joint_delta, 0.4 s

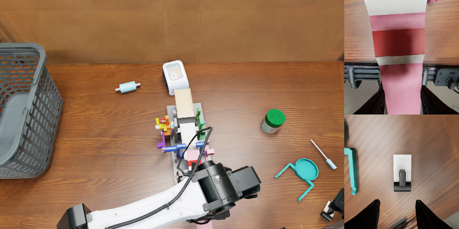R joints -65 83 51 -56 -2 -20, 104 -465 80, 4 -3 -100, -71 -70 0, 41. L joints -69 98 90 -84 3 -75, 99 -39 188, -5 0 -100, 8 -100 -1, 39. Camera 20 36 866, 48 0 -88, -2 -100 -1

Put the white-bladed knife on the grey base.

R496511518503500490501 L500500500500500500461
